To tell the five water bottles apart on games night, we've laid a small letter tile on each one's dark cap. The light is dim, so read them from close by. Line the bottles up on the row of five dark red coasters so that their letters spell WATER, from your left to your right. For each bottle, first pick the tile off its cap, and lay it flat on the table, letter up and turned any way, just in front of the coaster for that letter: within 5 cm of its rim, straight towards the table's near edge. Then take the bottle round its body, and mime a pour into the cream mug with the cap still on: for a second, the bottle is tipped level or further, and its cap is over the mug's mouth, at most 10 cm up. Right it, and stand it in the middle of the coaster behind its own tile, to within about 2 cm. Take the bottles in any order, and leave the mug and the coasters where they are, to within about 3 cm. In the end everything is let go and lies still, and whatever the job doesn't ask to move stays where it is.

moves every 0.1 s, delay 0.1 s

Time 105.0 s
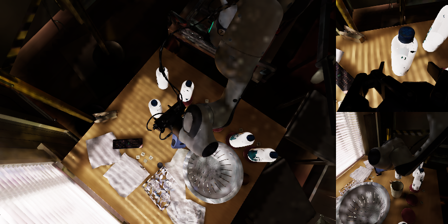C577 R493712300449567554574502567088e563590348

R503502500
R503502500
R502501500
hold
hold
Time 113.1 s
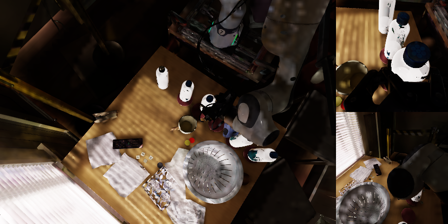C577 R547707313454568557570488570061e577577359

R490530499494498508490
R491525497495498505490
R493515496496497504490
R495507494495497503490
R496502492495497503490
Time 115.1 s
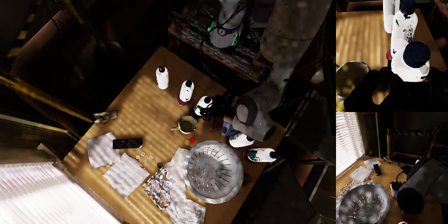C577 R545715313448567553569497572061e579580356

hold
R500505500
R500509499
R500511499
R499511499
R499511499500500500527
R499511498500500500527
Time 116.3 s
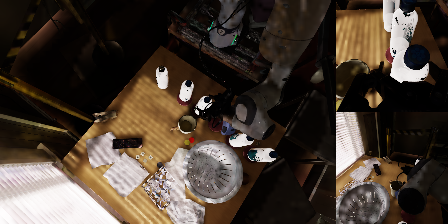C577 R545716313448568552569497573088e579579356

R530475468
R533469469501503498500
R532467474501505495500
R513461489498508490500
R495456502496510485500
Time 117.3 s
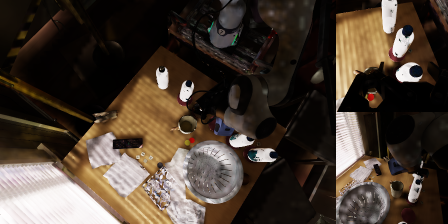C577 R536690310470583547579494561088e573567376

R446490563478512482484
R448495562477511484475
R448498561475511486485
R450502559474511489472
R450505557474511491481
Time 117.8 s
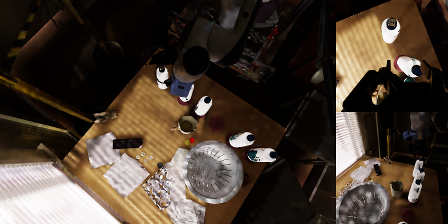C577 R510686334492596527587493548060e568560403

R460511547477509494484
R468516537480507496494
R481524520486504498500
R489530508491502499500
R494528500496501499500
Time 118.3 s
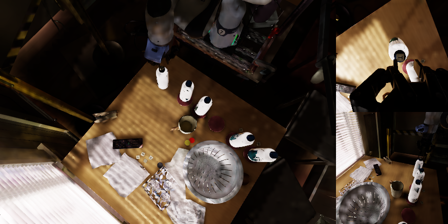C577 R496692352499600501592500539040e568559416

R494526497
R492518497
R491512496
R491507496
R491505496
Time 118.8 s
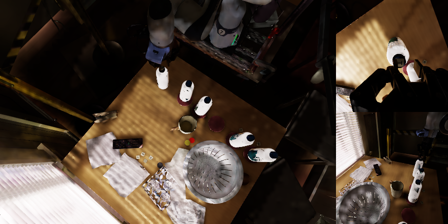C577 R497698352500600500592500538040e567559413

R491504496
R491503496
R491503497
R492502498
R494501498
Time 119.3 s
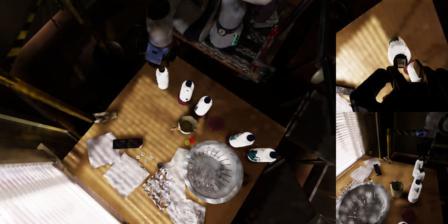C577 R496698352500600499592500539040e566559412

R497501499
R499500499
hold
hold
R501499500
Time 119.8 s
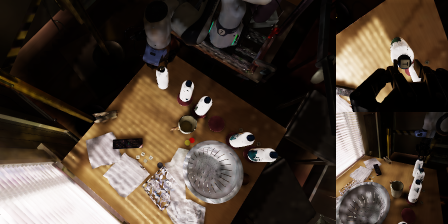C577 R495699351500600500592500539040e565560410

R501499500
R501499500
R502499500
R502499500
R501499500
R501499500
R501502501499500500487
R500505501499501500487
R500505501499501500491
R501505501
R502505501
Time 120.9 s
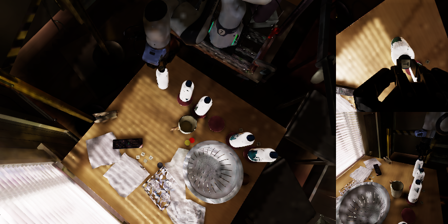C577 R494699351500600499593500538027e565560410

R502505501
R502505501
R502505501
R501504501501500500473
R501503501501500500473
R502503502501500500476
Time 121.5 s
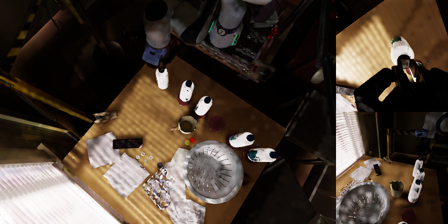C577 R494699351500600499593501538018e565560410

R502503502501500500482
R502503502501500500482
R502503503501500500482
R502503503
R502503502
R502503502
R502503502
R502503502
R502503502
R502503502
R502503502
R502503502
R502503502
R502503502
R502496502
R502489502
R508478499502500499490
R514466497503500499490
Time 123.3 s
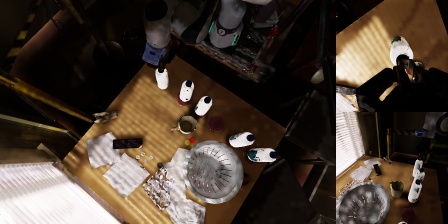C577 R495699350500600499592500538018e566559411

R534462487506502499490
R549461480508504499490
R568469474510505500490
R579477471512506502490
R585488473512506504490
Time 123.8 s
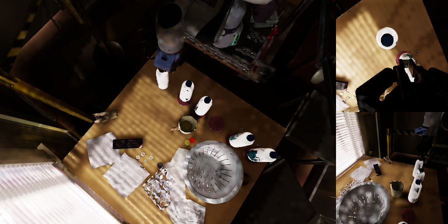C577 R514690341504600507593494536018e571559415

R586495475512507505490
R585503478510507506490
R584508478508508507490
R582517476506509507490
R580525474505509507490
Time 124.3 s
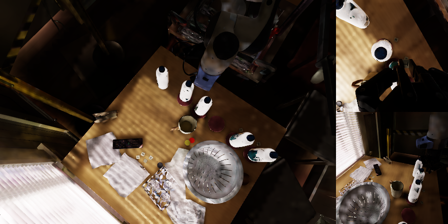C577 R548693330499599517595496531018e575559411

R574537468502509506490
R570547463500510505490
R559559458497511504490
R551568453496512502490
R538576453493512500490
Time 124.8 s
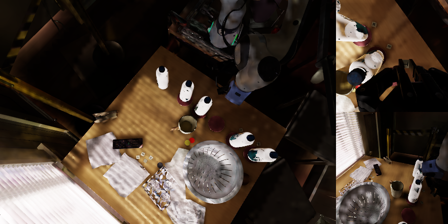C577 R575710319495599514597502522018e576562392

R527582455492512499490
R515582463491511498490
R508579470490510497490
R502568478493507498490
R500557484495505499490
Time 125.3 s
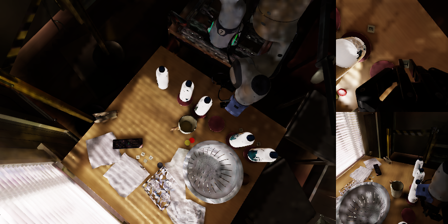C577 R582738309500600502599499511018e576574364

R501541486497503501490
R502529487
R502516487
R502506488
R501501489
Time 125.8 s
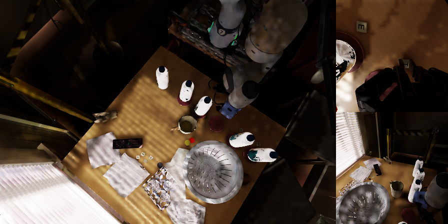C577 R582750308500600500600500509018e577583352

R501498490
R501498491
R501498492
R501499494
R500499497
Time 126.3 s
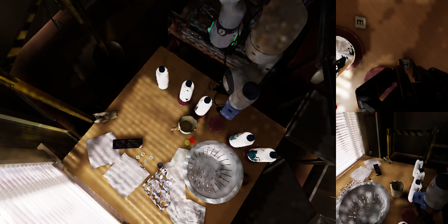C577 R582750306500600499600500508018e577584352

hold
hold
hold
hold
hold
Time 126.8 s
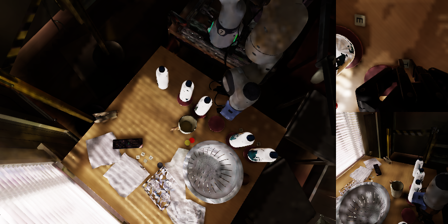C577 R582750306500600499600500508018e577584352

hold
hold
hold
R501503500
R501505500
R501506500
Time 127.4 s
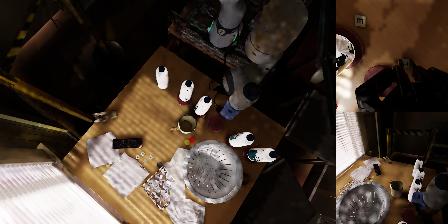C577 R582750306500600500600500508018e577584351

R500506499
R500504499500500499516
R500502498500500499516
R500491498500500499516
R500481499500500499508
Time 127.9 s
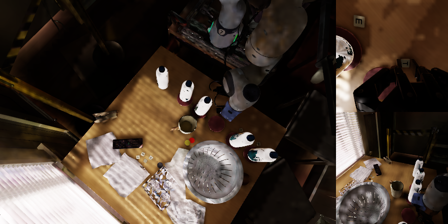C577 R582751306499600500600501508030e578585351

R498465495501500500500
R495451491502500501500
R484440478504501503518
R474436469507502504518
R457437465510504504529
